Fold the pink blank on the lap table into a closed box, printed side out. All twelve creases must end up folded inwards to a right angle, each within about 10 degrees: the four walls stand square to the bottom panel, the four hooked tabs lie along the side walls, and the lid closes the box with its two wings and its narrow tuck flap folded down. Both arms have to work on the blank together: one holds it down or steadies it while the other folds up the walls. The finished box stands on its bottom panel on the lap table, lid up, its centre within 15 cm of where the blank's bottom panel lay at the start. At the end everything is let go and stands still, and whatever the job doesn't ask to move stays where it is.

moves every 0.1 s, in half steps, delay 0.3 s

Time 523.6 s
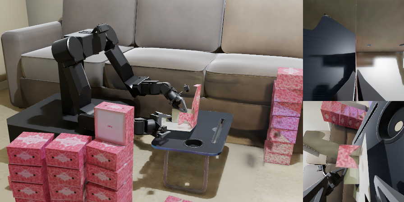C520 R524677645586514549496598478076e416677661 L549681698565568465473478406002e483664778

R536470510497500492500e522492490
R533470514497500492500e520492491
R521470505497500492500
R519466495497502492500
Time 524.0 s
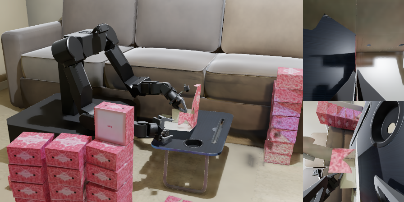C520 R529681646587515548494598479076e418677661 L549681698565568465473478406002e483664778

R522466496497502492500
R525464499497502492500
R525466504497502492500
R525466506497502492500
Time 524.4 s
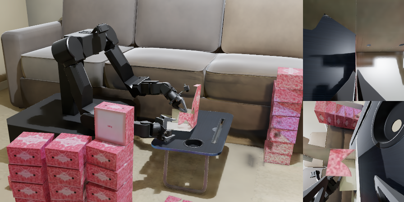C520 R531681648586516548494598479076e420676660 L549681698565568465473478406002e483664778

R521466505499502492500e511494490
R516466503498500490500e509494488
R509470495495500493500
R506472483496504495500
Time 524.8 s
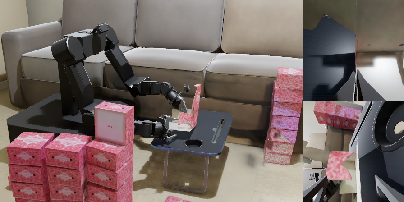C520 R534681649587515548494598480076e421675660 L549681698565568465473478406002e483664778

R506466483495502493500
R506466483495502491500
R506470483495504493500
R501482487
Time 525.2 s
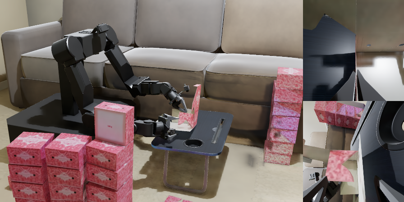C520 R534681651586515549495598480076e422675660 L549681698565568465473478406002e483664778

R499486492
R500492494
R500496496
R501496497
